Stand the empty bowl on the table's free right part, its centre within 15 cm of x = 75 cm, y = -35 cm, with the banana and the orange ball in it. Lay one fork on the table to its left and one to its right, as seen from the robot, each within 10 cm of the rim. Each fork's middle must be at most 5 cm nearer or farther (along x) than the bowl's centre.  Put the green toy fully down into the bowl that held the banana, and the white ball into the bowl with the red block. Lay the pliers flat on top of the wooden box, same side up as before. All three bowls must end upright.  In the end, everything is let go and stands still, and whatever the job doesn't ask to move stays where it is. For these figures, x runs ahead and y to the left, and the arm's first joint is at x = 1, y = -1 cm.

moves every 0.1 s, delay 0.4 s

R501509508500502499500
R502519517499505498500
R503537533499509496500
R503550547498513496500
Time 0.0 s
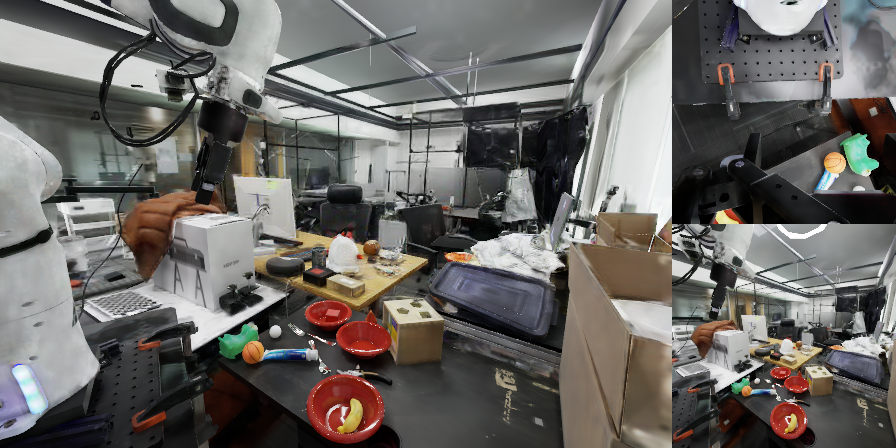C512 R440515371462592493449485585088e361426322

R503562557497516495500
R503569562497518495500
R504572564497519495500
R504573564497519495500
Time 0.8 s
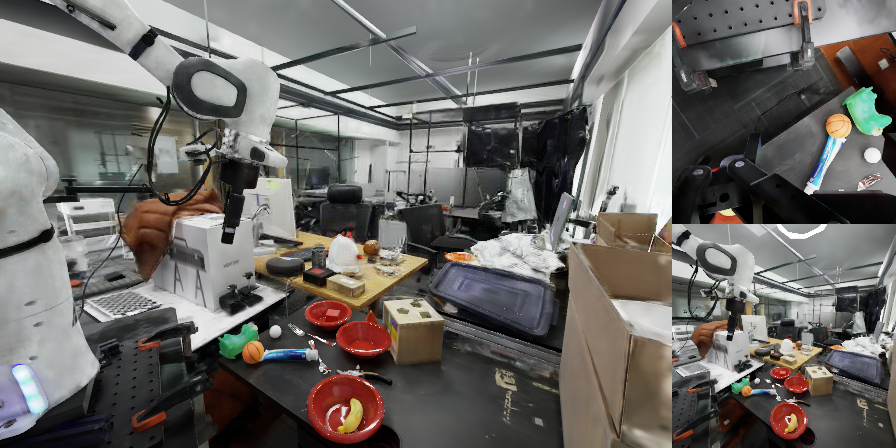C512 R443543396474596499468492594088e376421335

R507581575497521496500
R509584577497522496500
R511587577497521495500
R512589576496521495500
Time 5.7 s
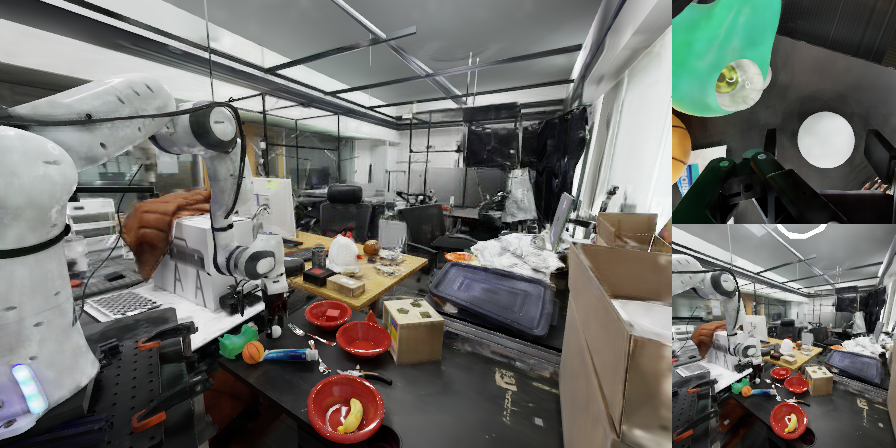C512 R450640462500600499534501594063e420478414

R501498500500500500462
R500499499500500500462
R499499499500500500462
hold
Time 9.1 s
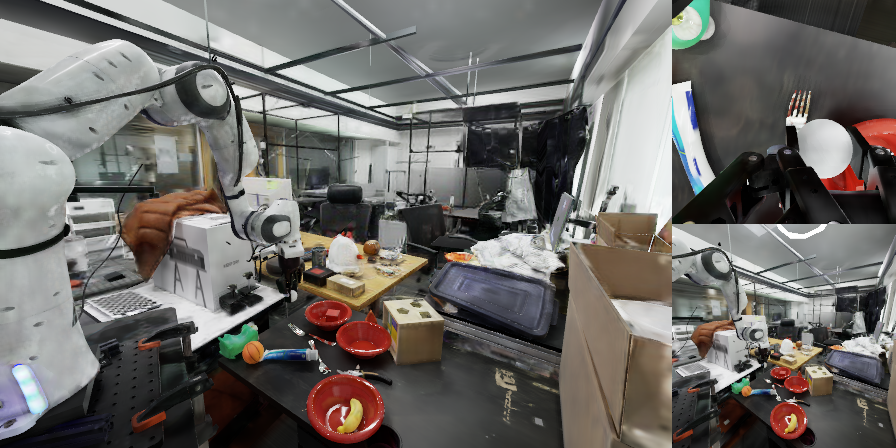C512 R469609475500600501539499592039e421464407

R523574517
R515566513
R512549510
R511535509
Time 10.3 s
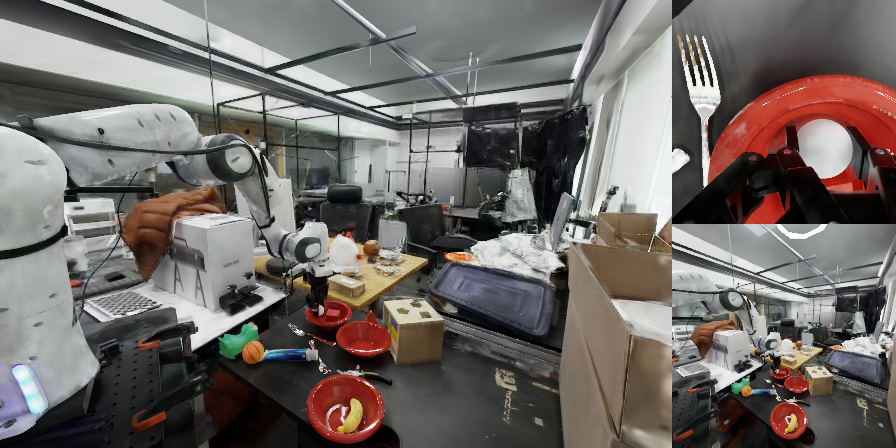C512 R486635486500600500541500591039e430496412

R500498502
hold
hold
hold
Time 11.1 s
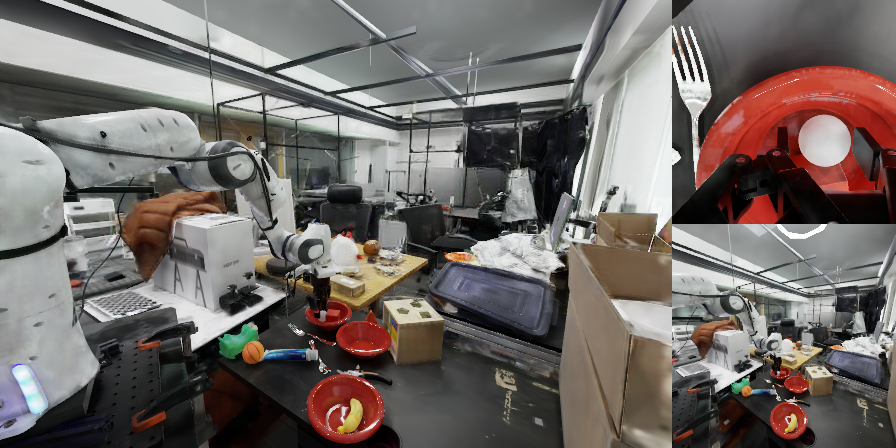C512 R488636487499600500542501591051e431498412

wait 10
R500482499
R500466499
R490448491498501495500
R479436482496502492500
R458452465493503488493
R441470451492503485493
R437493445493503485491
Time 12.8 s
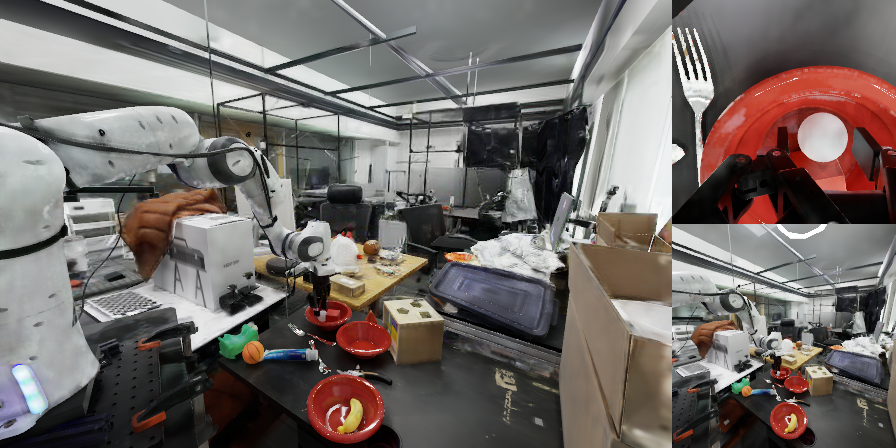C512 R488630487500600500542500591051e428492412

R442506445494503485500
R464515459496502488494
R484518474497501491500
R503514490499501494500
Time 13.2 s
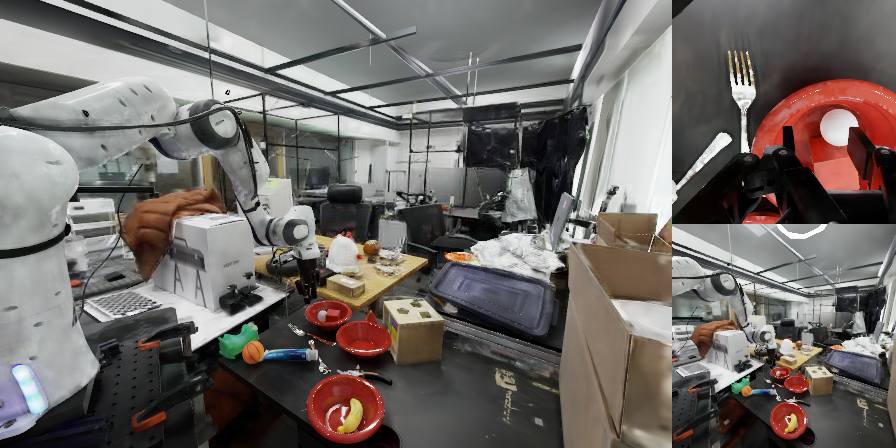C512 R474620479511599493544502590044e417477415

R516510501501500495500
R519505506502499496500
R516501508502499497500
R512501509502499498500
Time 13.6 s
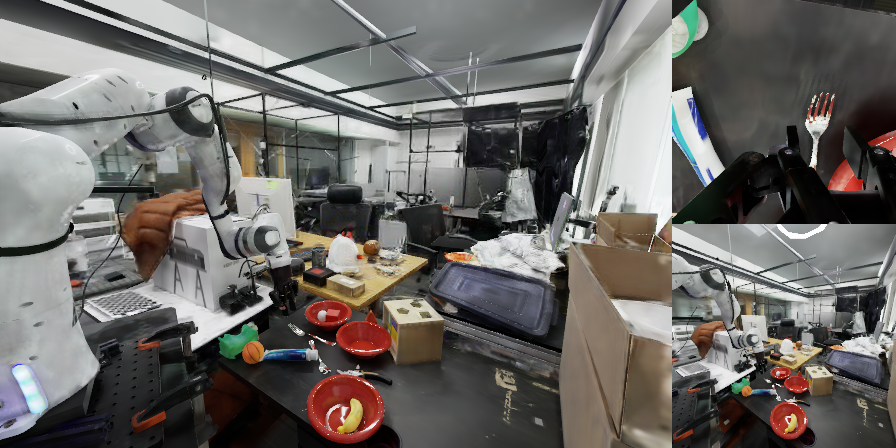C512 R461625468518597487547503588038e404473418

R510502509
R510502509
R510502509
R510502509
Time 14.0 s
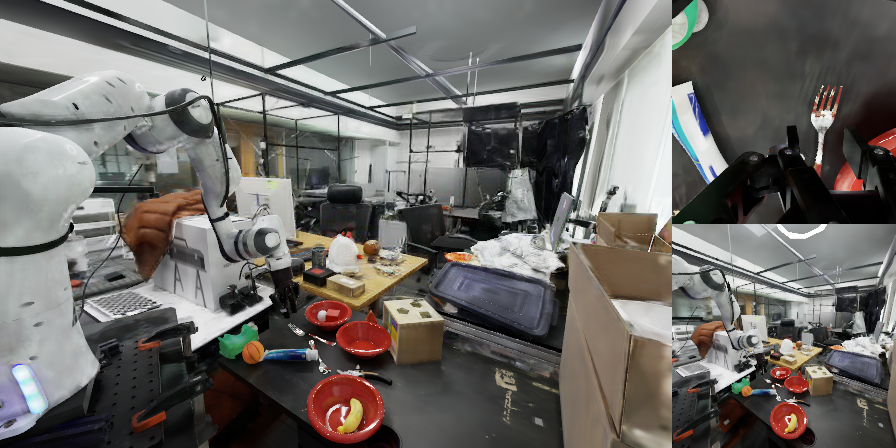C512 R463625468520597487547502588038e404473418

R509503507
R507504505
R504504503
R501503502
R499502501
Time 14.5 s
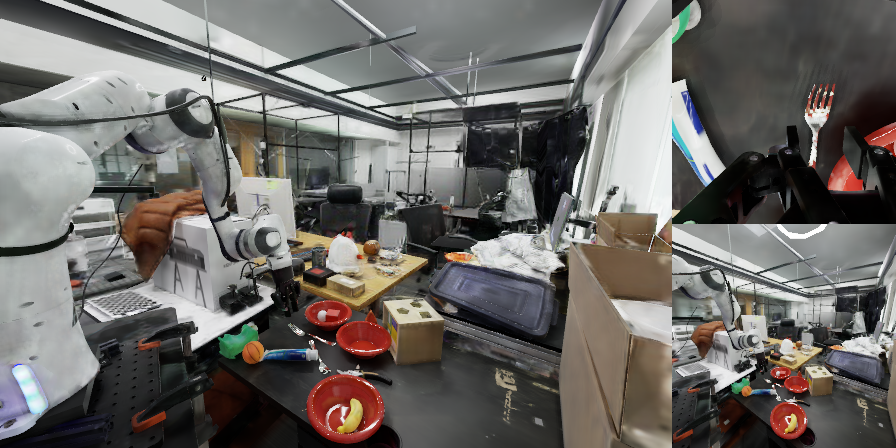C512 R465624469520597488547501588038e404474418

hold
R498499500
R498499500
R498499500
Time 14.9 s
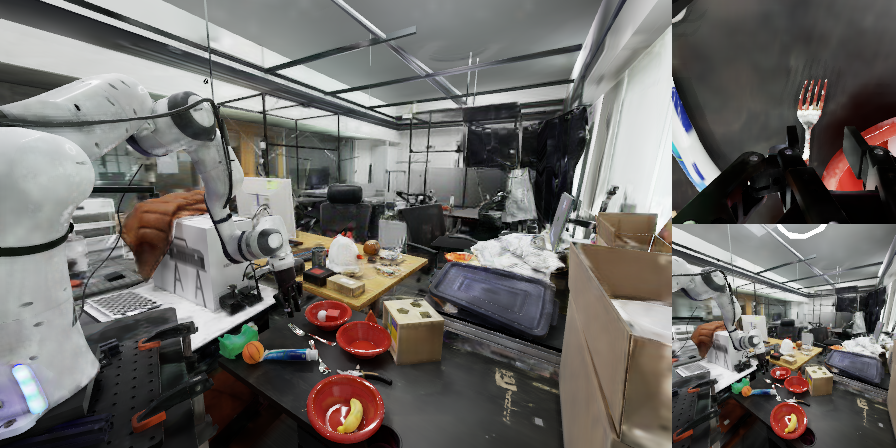C512 R466626470521597489546500589038e405475418

R498499500
R498499500
R498499500
R498499500
R499498499
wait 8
R499500498
R499500498
hold
hold
hold
hold
R501513500500499500500
R502526500
R502537501500498500500
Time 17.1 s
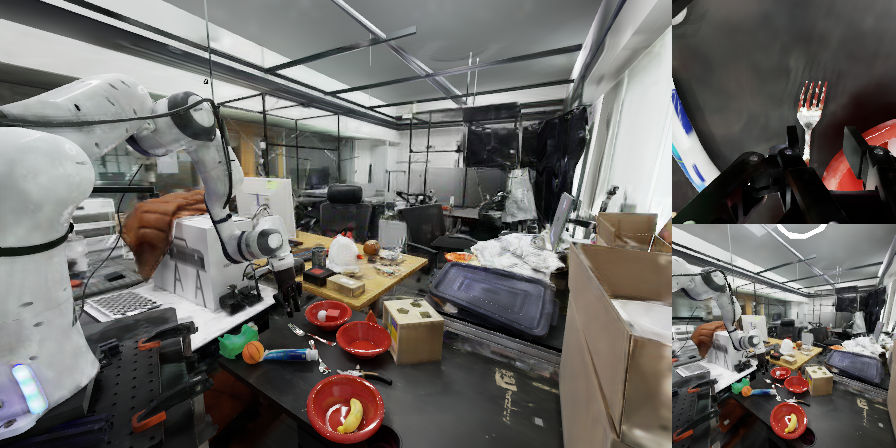C512 R466626470521597489546500589038e405476418

R503545503
R505542506
R507537508
R507529509
R507523510
R506517510
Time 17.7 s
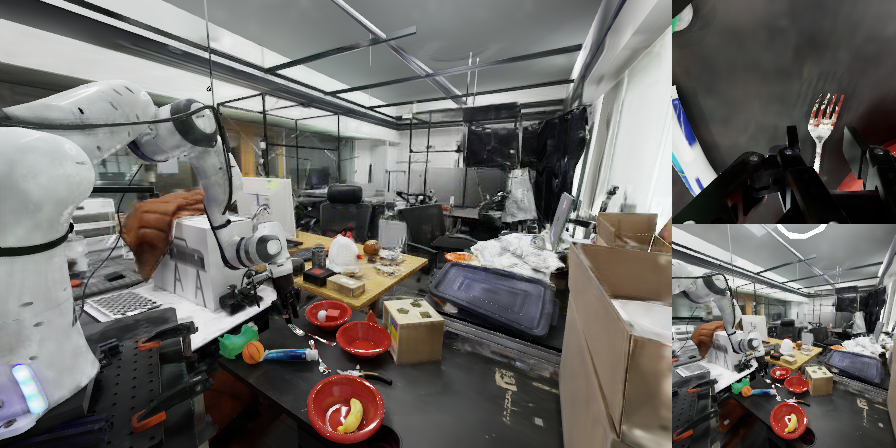C512 R465633468521597488545502589038e405480420

R505514509
R505512508
R504511507
R504511507
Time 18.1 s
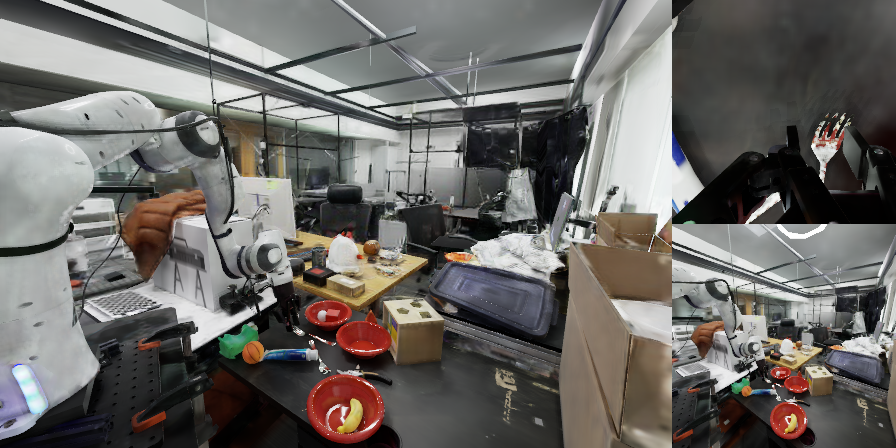C512 R465638468522597487544502590038e406485421

R504510507
R504510506501501500463
R503507504501500500463
R501504503501500500466
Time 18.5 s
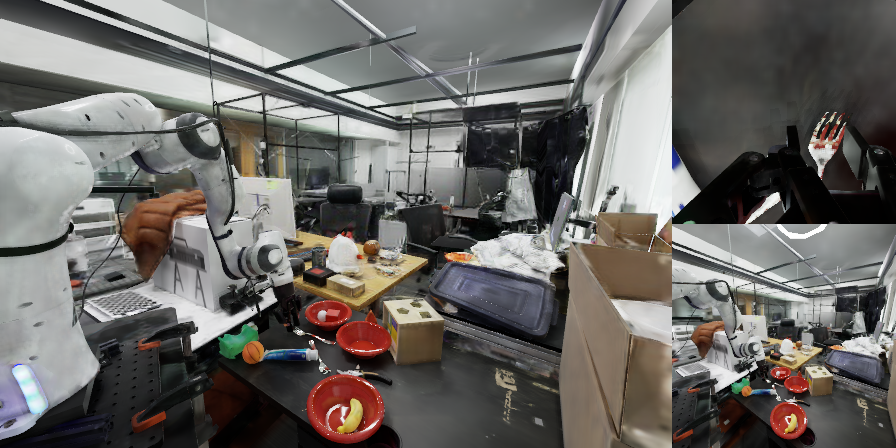C512 R466639469522597488544501590038e406486421

R499501501500500500477
R499501500500500500478
R498501499500500500478
R498501499
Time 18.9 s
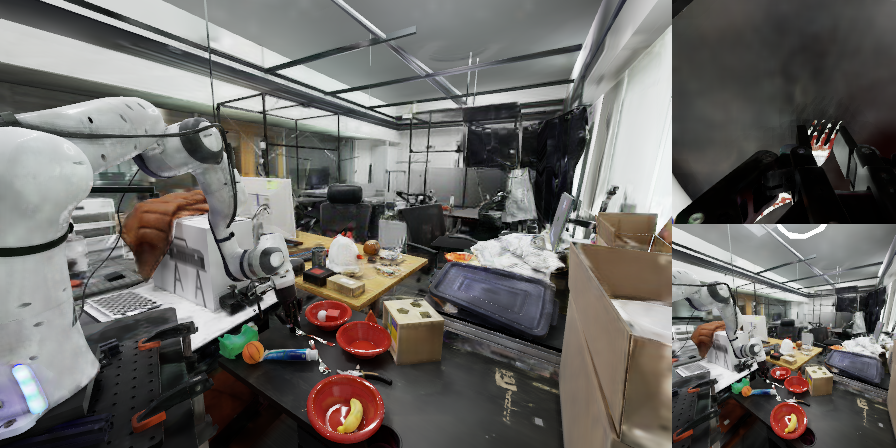C512 R467641470522597489544500590023e407488421

R498501499
R498501499
R498501499
R498501499
R498501499
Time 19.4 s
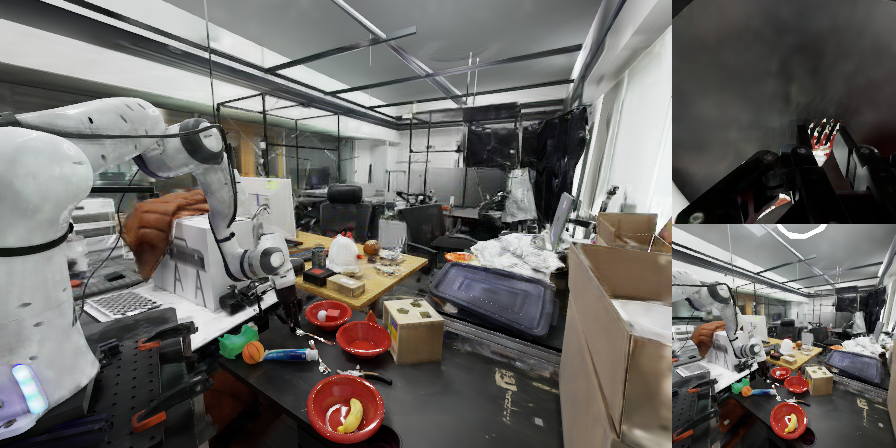C512 R467641470522597489545500589023e407488421

R498501499
R498501499
R498501499
R498501499
R498501499
R498501499
R497489496
R496477494
R496463491
R497450488
R498449487
R499453486
R498465486
R497475486
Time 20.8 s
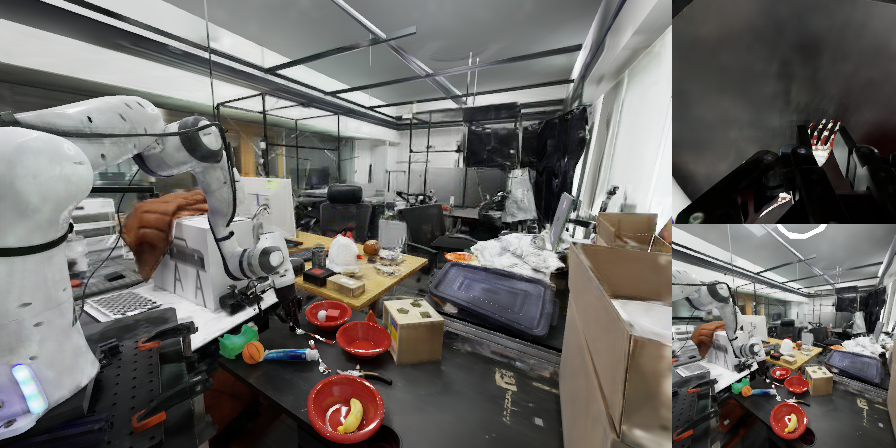C512 R466638470522597490545499589023e407485420

R498482487497499500490
R498485489497498500490
R499486490497498500490
R500485491
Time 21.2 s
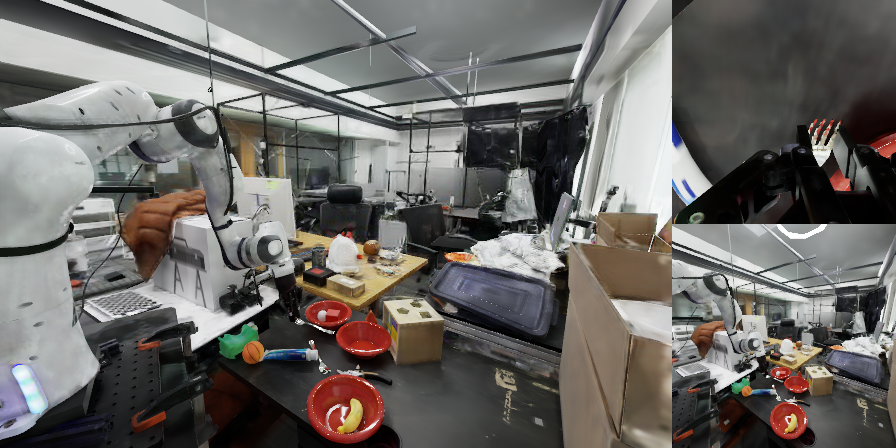C512 R466630470521597491546498589023e406478419

R500486492
R499489494
R499494496
R499498498
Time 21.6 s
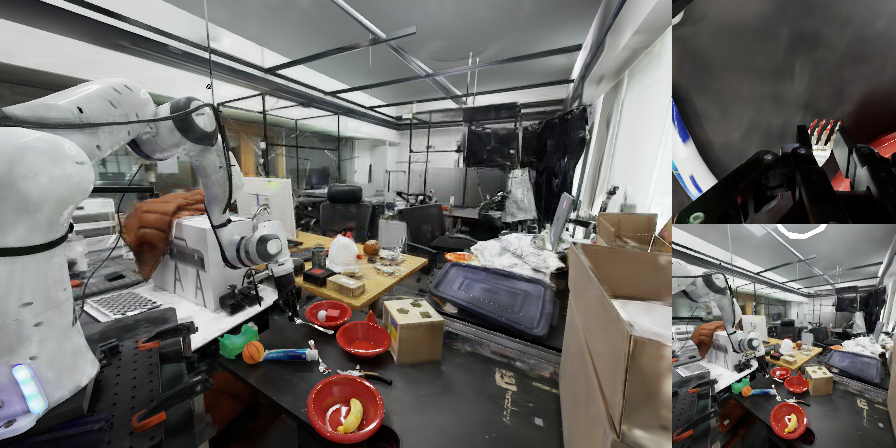C512 R466629468522597490545499589023e405476419

hold
R501503500
R502503501
R502503502
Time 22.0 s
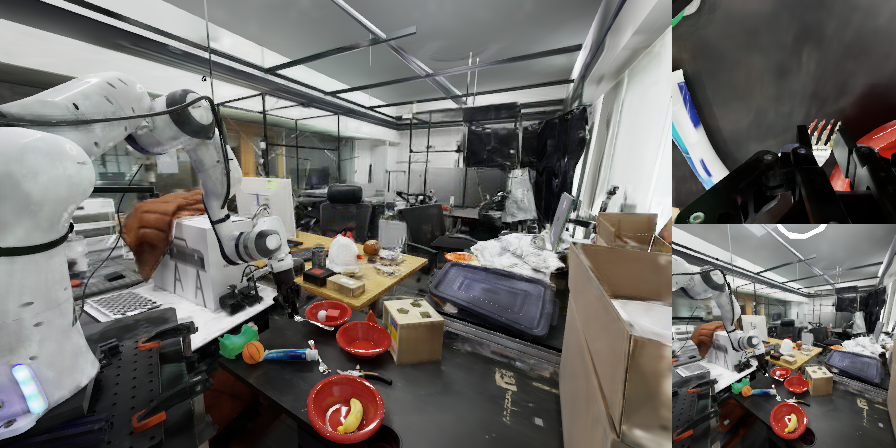C512 R466625467521597489545500590023e404474418

R502503502
R502502502
R502502502
R502502502
R502502502
R502502502
R502502502
R501502501
R501501501
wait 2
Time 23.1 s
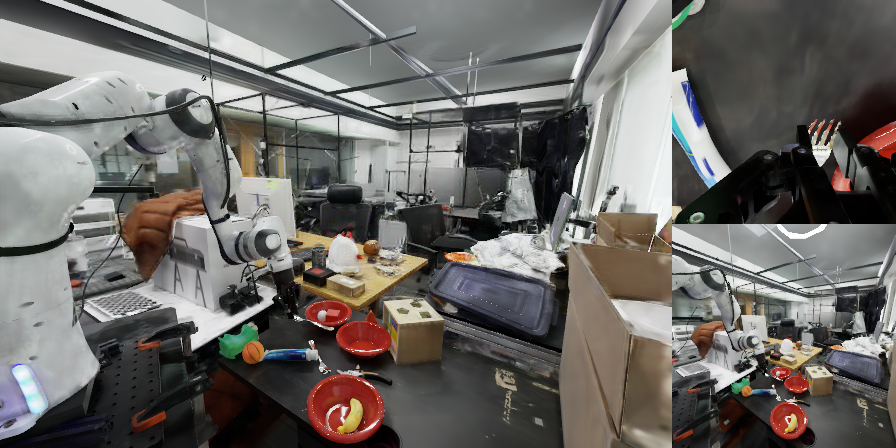C512 R466626467521597489544501590023e404474418

hold
hold
hold
R507490491
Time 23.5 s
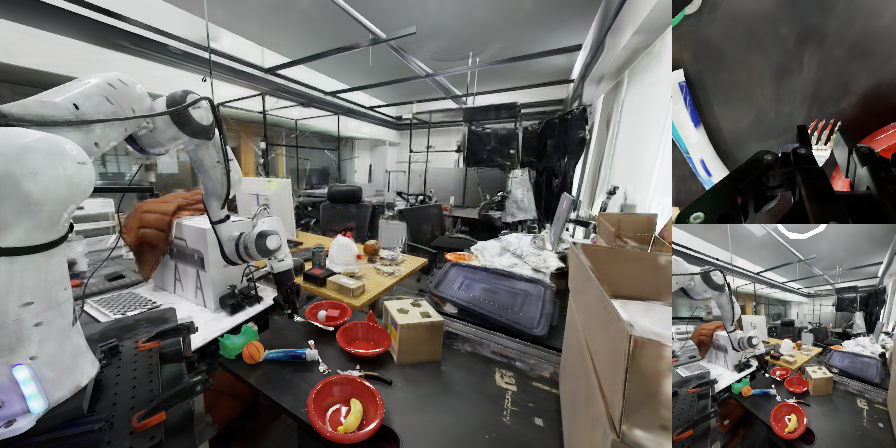C512 R466626467522597489544501590023e405474418

R514480483
R530474463501498500490
R541470446501494501490
R548470433501488502490
R550471427501485502490
R549473426502482502490
R546474428502481502490
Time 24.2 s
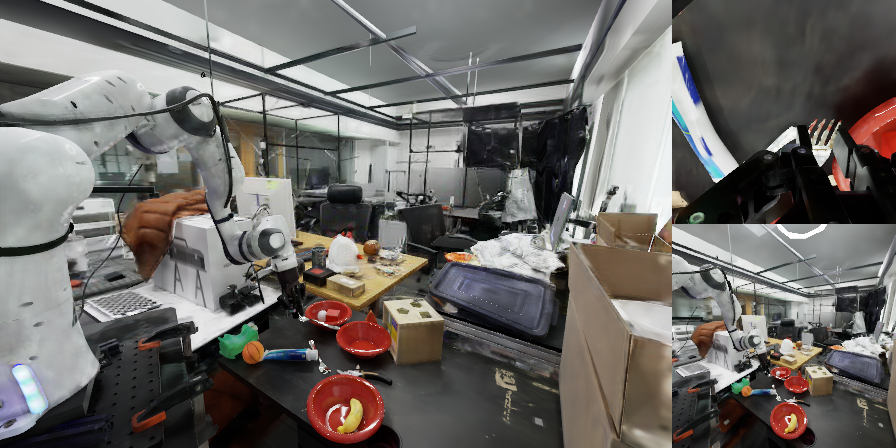C512 R475622461524596488543501590023e409471416

R543475431502480503490
R542475434503480503490
R542478436503480503490
R544480436504480502490
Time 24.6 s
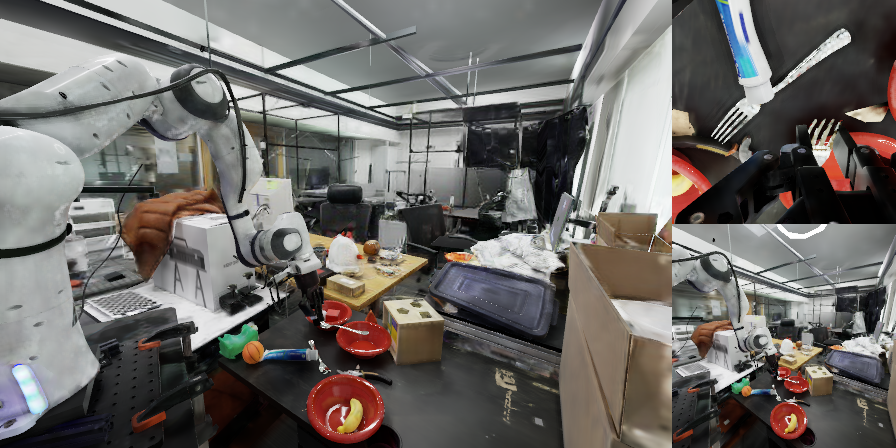C512 R495617438525596490529502596023e422464407

R545486437503479501490
R546491438503479501490
R548498440503479501490
R551504443504480500490
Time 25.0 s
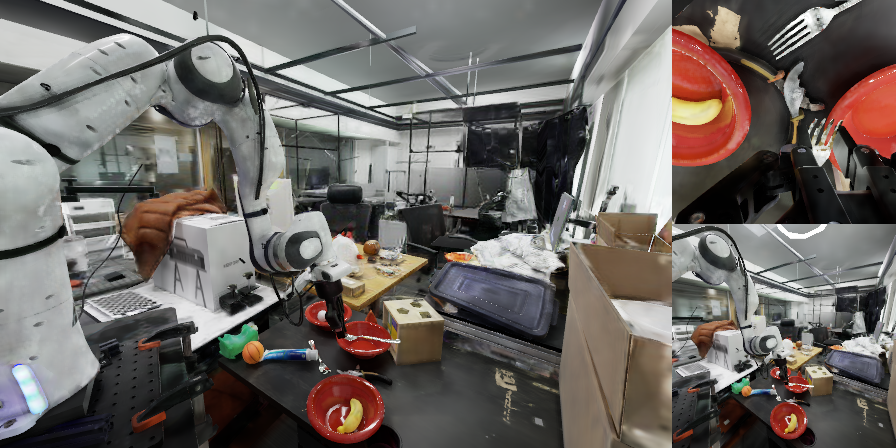C512 R511612416524597494511503599023e437460392

R554511445504480500490
R556520445503480499490
R557527447503479499490
R558531448502479500490
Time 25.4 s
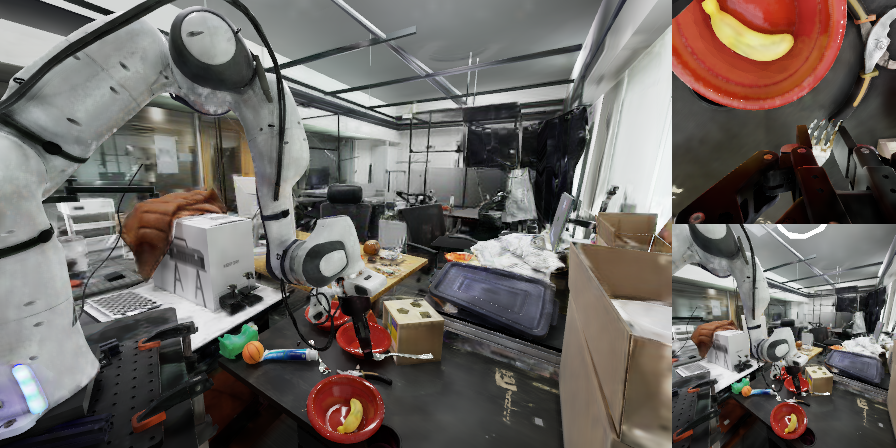C512 R527612394523597499492503600023e451460372

R560532449503480500490
R563531449503480499490
R563532450503480498490
R563533450503481498490
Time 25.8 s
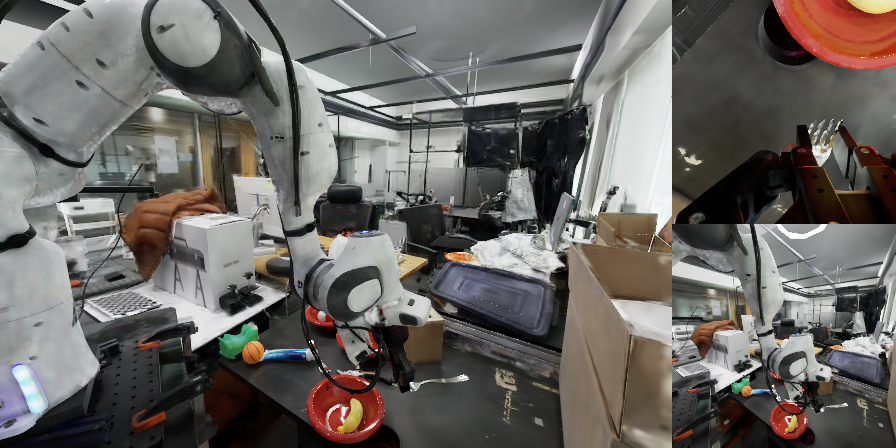C512 R542617373522597504473502596023e461468349

R558535458503483498490
R554535465503486498490
R542536480503491498490
R532537492503494498490
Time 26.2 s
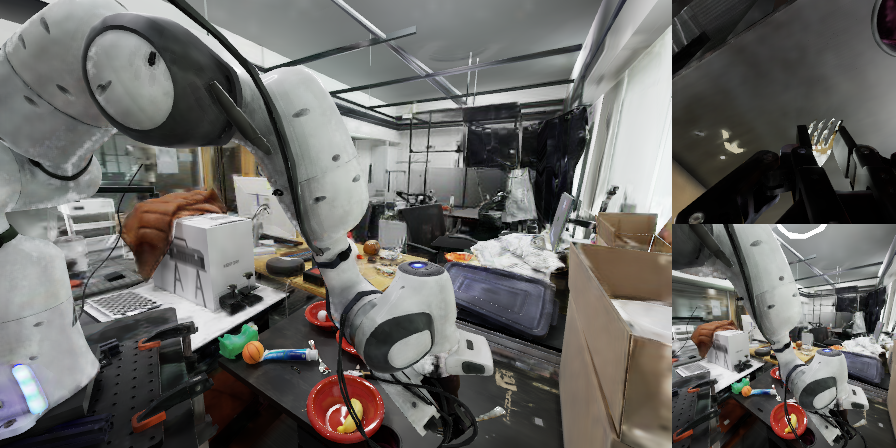C512 R558625353519598508455501590023e465483329

R522531504503497498490
R516525511503498498490
R512515513502498498490
R510507513502498498490
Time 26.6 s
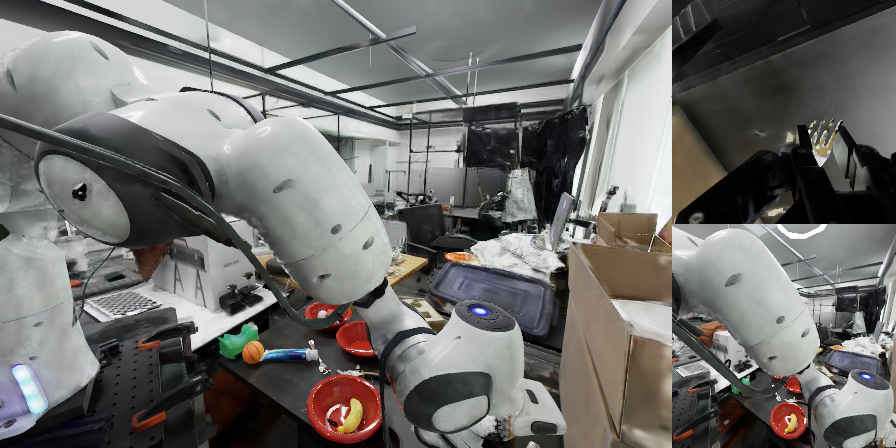C512 R569634340518598510447501584023e466500321

R509501514
R507498513
R506498513
R505499513
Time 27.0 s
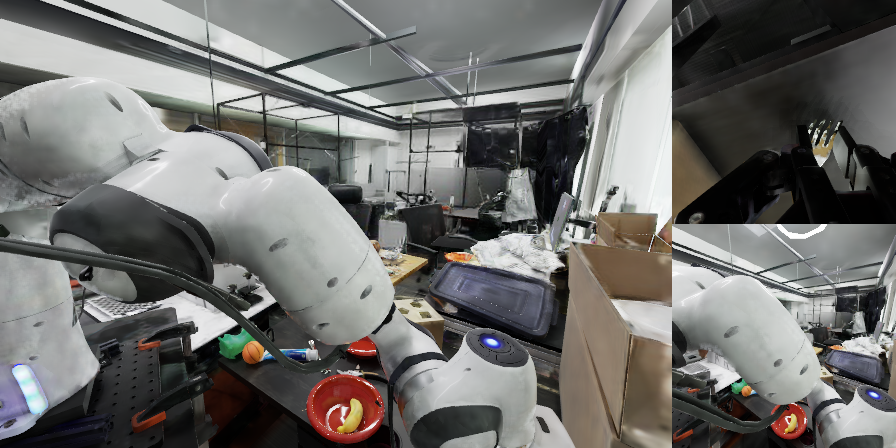C512 R571641339519598511446501584023e466509321

R503500512502499500514
R502500509501499500508
R501500504501500500508
hold
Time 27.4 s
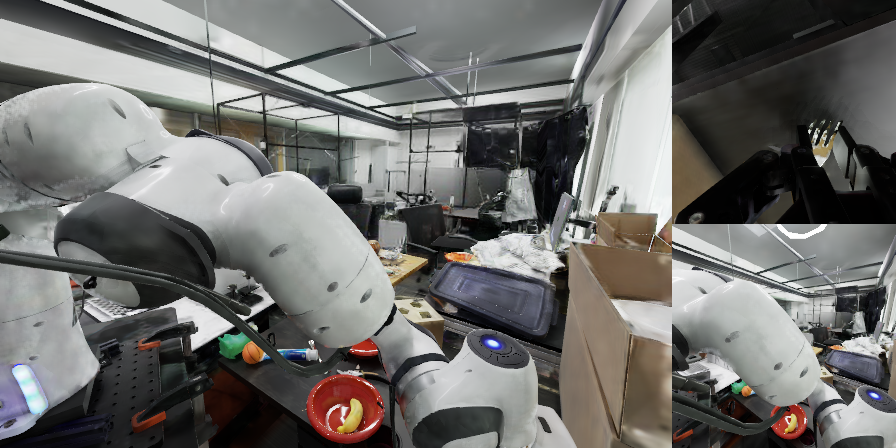C512 R572640341520597512445501584023e466510322

hold
R499500498
R499500498
R499500498
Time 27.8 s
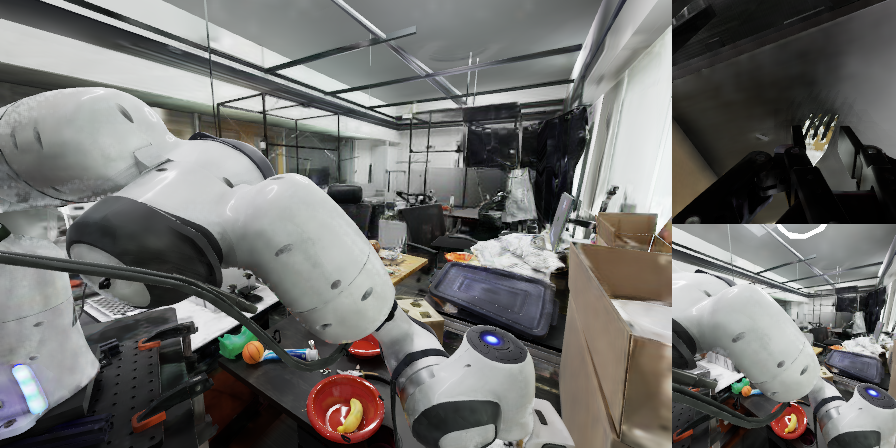C512 R573640343520597513445500583031e466511323

R499500498
hold
hold
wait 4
R496485498
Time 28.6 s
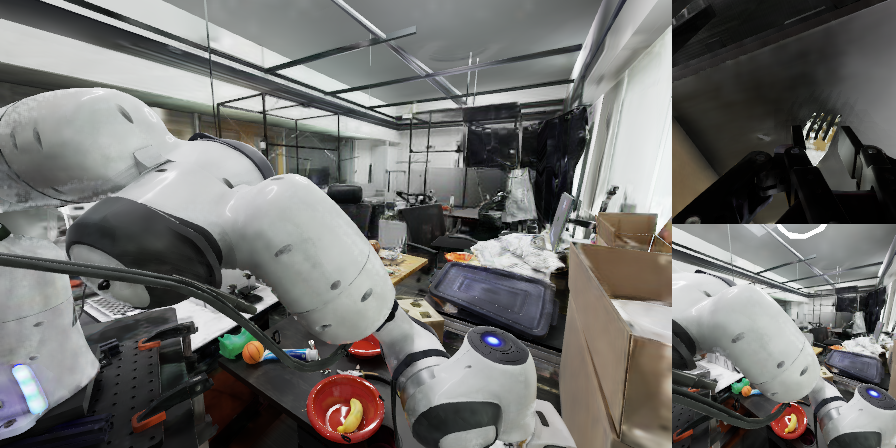C512 R573640343520597513445500584031e466510323

R493470497
R481449503499493500500
R469432510497487501500
R452434530496480501500
R437443547495476502500
R427461561495474502500
R423476568495473502500
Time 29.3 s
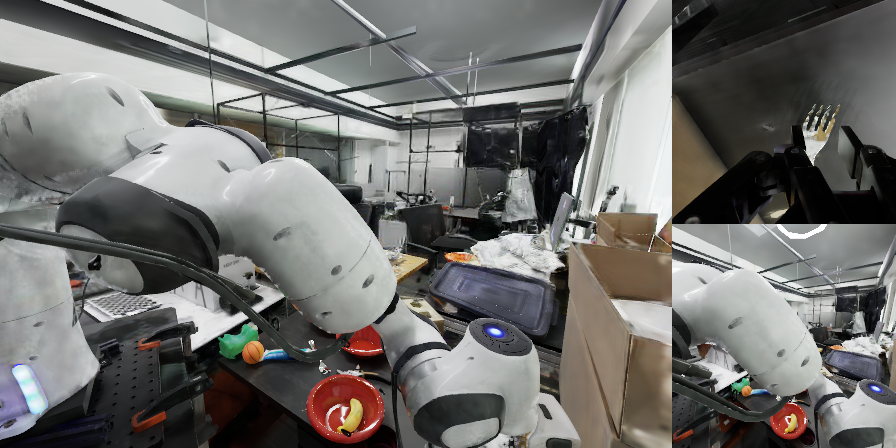C512 R572633343520597514442500581031e466502321

R425486569494473501500
R429490569494473500500
R433491567494473499500
R436491565493473499500
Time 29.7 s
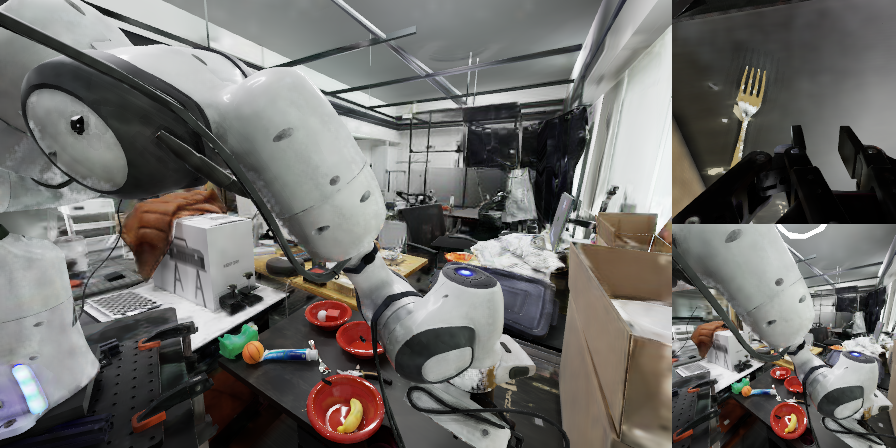C512 R557621358514598514424501565031e465484323

R436490566493472499500
R436490568493471499500
R436490570493471498500
R437491570494471498500
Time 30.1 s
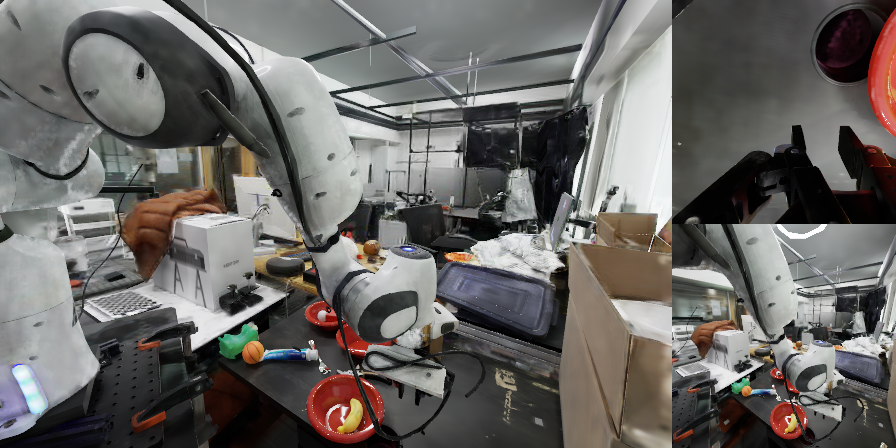C512 R538621381507599513410501543031e464475332

R437492570494471498500
R438492570494471498500
R438493568493471498505
R439494568493470499505
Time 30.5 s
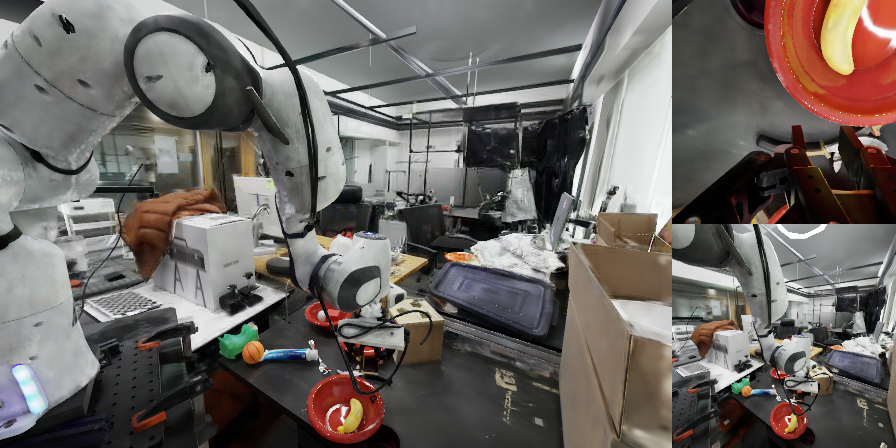C512 R519621404502600509401501515031e463471345

R445497563493472499500
R451500559494474499500
R468507542496480498500
R481515529498485498500
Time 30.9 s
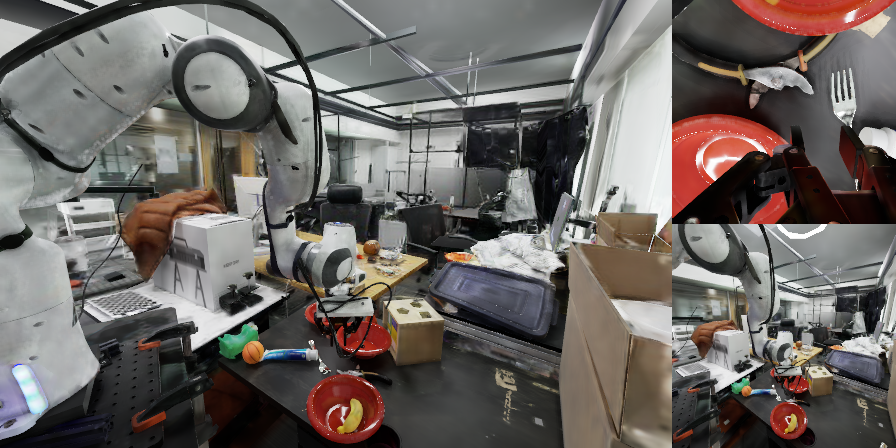C512 R499621427500600505401500487036e460469360

R497519511499491498500
R507520498500494498500
R510512494500497498500
R508504498
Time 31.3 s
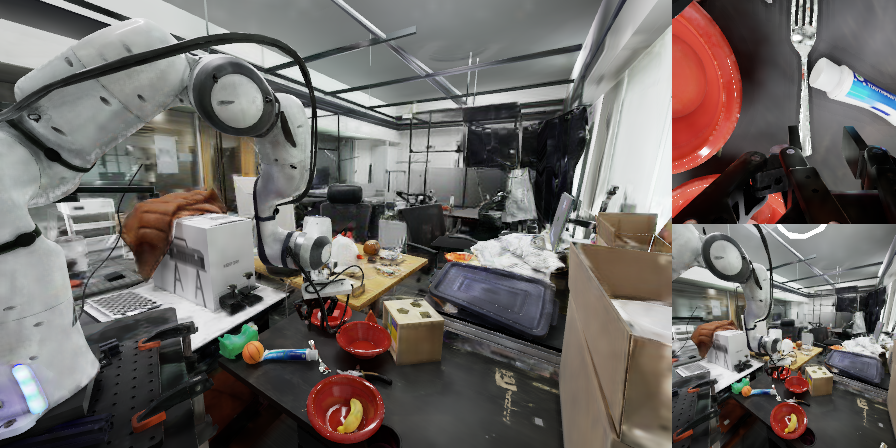C512 R485622443498600500406498466036e457470371

R505499503
R503497504
R502498504
R501498504
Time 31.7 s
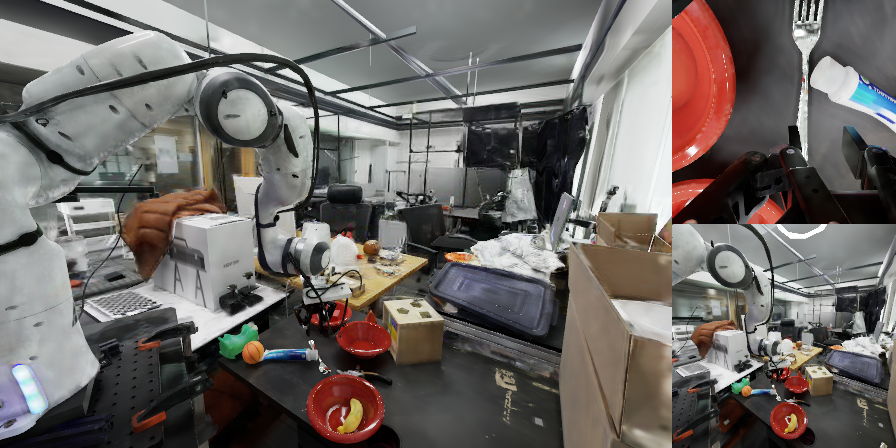C512 R486626441498600498407498463036e458473373

R500498503
R500498503
R500498503
R500498503
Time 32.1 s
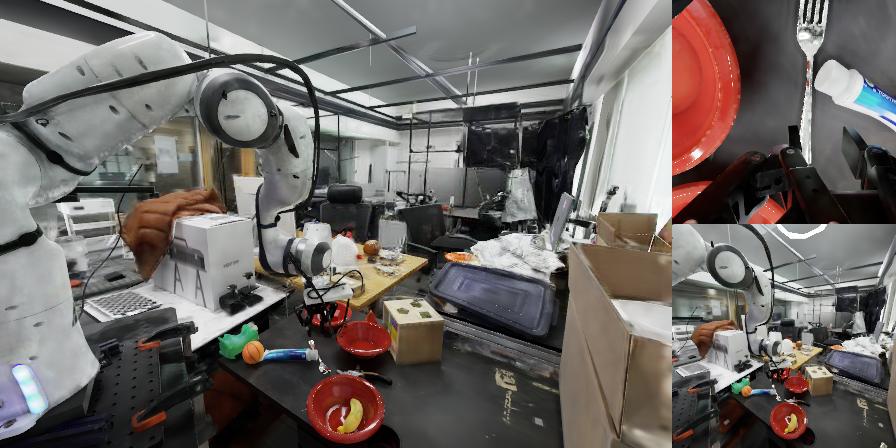C512 R487626441498600499407498463036e458473373

R499498503
R499499503
hold
hold
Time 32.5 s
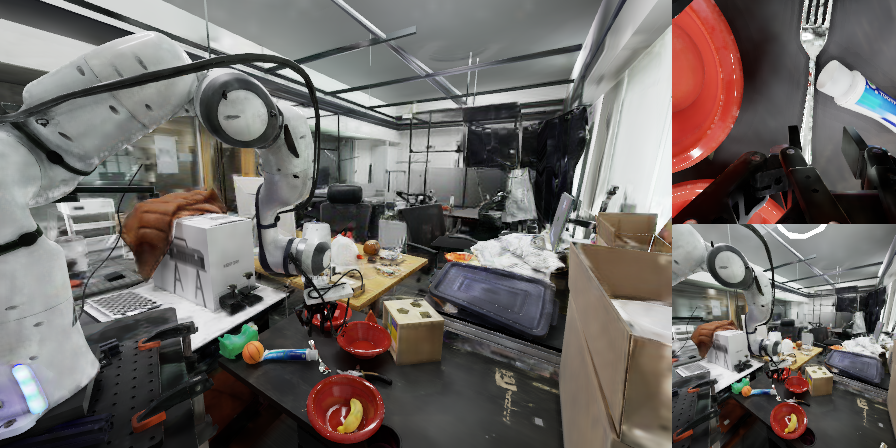C512 R487626441500600498408499461036e458473373

hold
hold
hold
hold
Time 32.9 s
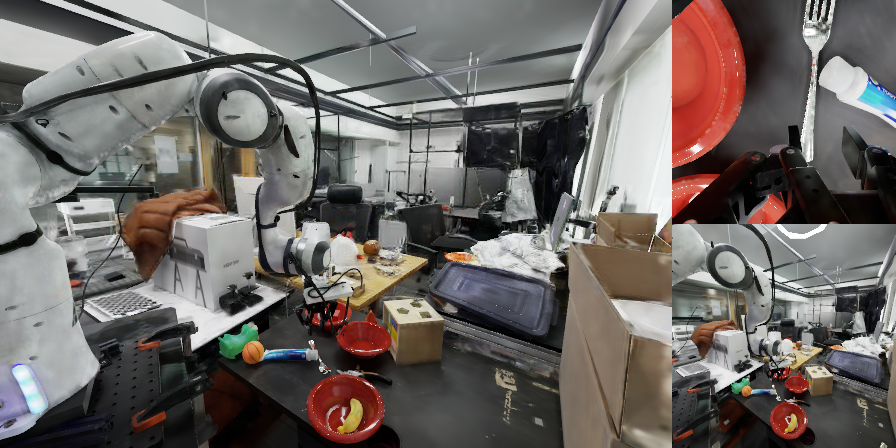C512 R487625442500600499408500461036e458473373

R497514502501501501494
R496528506502501501494
R496540506502501501494
R500547506
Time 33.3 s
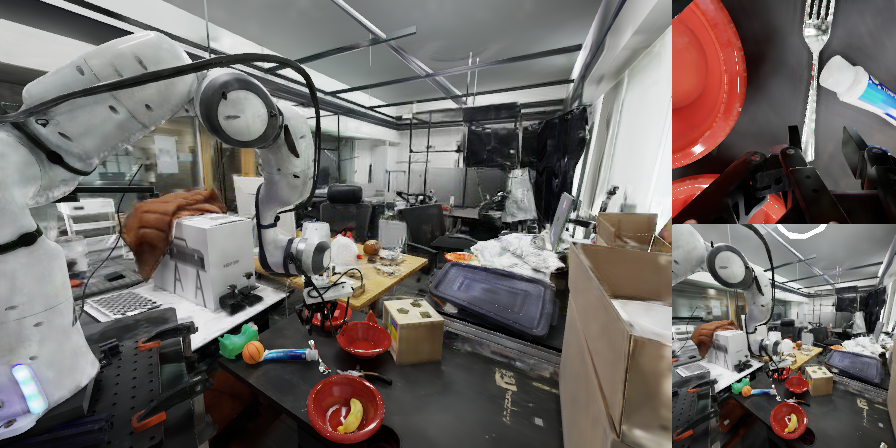C512 R487625442500600500408500462036e458474373

R504543505
R506535505
R508525505
R509518505499500497500
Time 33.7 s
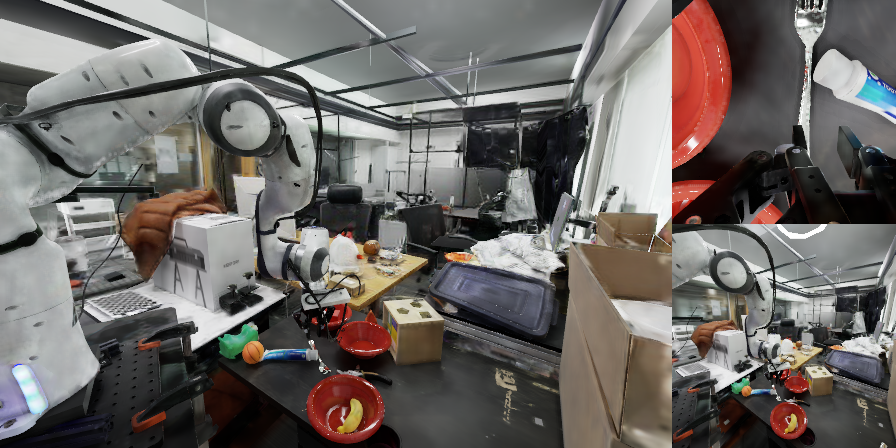C512 R484632443497600502407498463028e460479373

R509512504499500497500
R508508503499499497500
R507506502499499497500
R507504502498499497500
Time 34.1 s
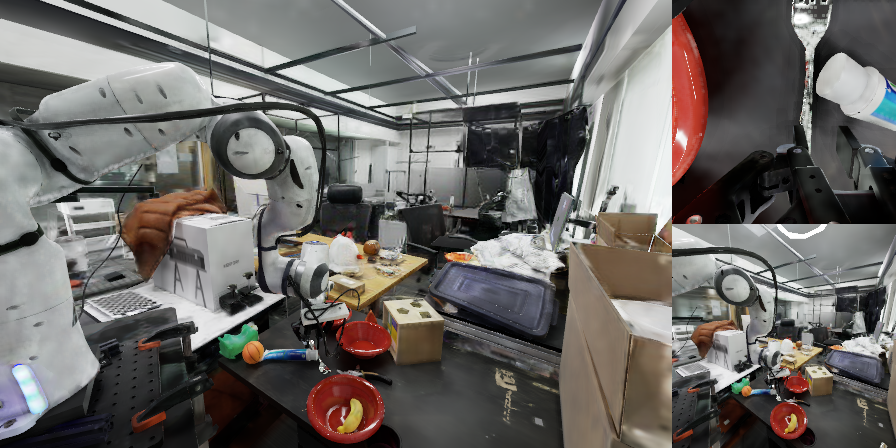C512 R484641443497600503407498463028e461486375

R507504501498499497500
R507504502498499498500
R505504502498499498473
R503503501499500499473
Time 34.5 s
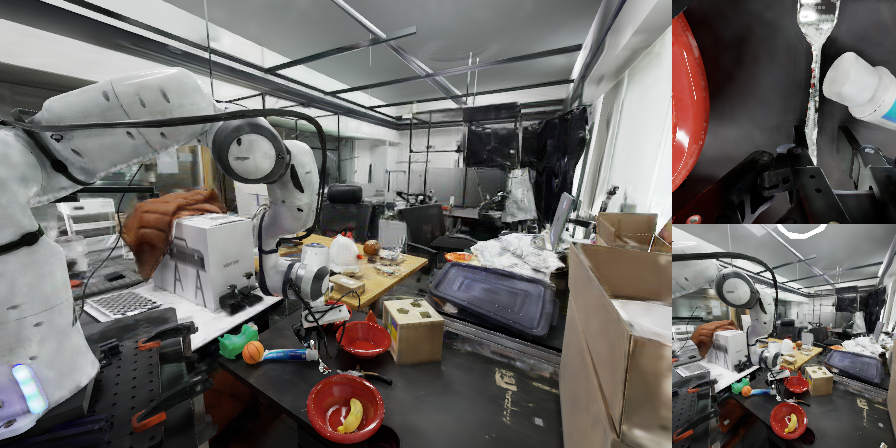C512 R484642444497600503407498464028e461487376

R501502499499500500476
R501501498500501500487
R500501498500501500490
R500501498500501501490
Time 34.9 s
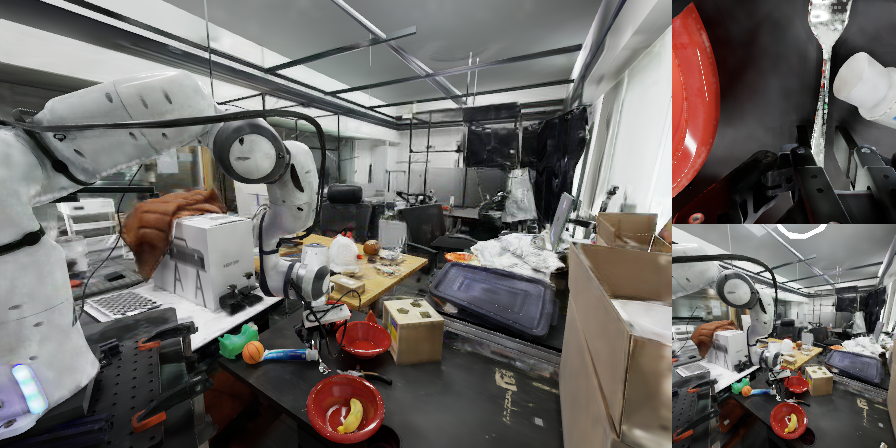C512 R486642444499600502407500463014e460488377

R500501498500500501490
R500501498
R500501498
R499501498
